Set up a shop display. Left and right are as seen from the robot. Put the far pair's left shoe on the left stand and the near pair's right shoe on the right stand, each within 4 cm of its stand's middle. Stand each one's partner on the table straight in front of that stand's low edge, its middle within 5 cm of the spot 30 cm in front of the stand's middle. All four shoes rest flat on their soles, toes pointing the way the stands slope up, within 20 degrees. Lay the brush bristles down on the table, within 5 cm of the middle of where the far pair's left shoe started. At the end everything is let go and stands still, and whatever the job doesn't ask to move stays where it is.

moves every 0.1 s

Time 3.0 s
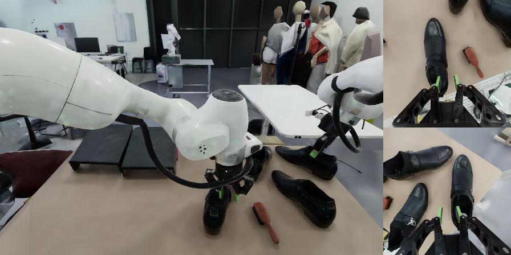C527 R626623433474596513578513561036e600520319 L529623375510598514594495467037e423521310

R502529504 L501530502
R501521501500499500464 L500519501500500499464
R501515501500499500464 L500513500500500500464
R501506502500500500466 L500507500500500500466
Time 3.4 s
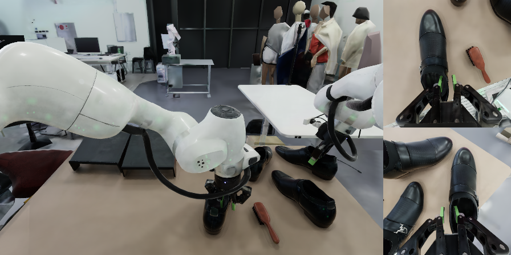C527 R626631433474596512577513562021e599523323 L529631375510598514594495467021e425523313

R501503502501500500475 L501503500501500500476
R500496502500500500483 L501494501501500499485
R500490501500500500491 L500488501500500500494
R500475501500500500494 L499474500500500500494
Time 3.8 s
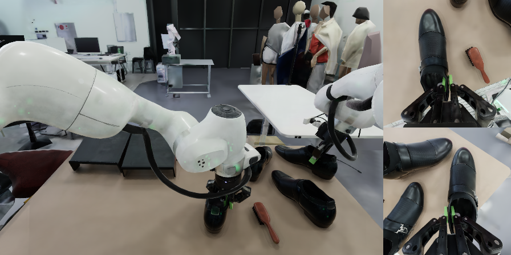C527 R626629434473596513577513562006e600522322 L529629376510598515594495467006e424522312

R501463501500500499494 L499464500500500500494
R501465500500500499494 L500466499
R501475500 L499475499
R501490500 L500489500
